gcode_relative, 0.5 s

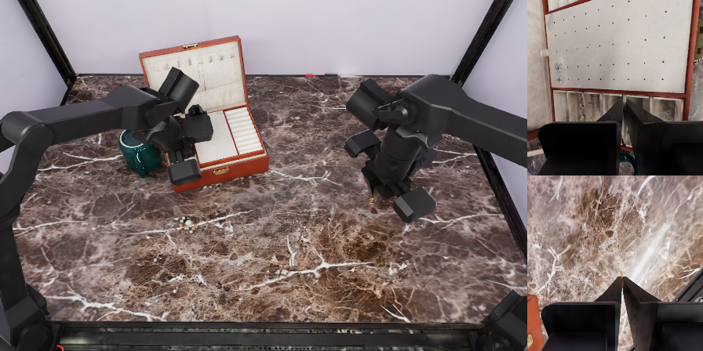R 253 -213 130, 0 0 -100, -89 -46 0, 0. L 404 182 71, 38 -11 -92, -89 -29 -34, 1. Camera -121 0 721, 58 1 -82, 2 -100 0

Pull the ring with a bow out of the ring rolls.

T2 G91 G1 X0.5 Y-0.2 Z-7.2 A0.0 B0.0 C0.0 S0.0
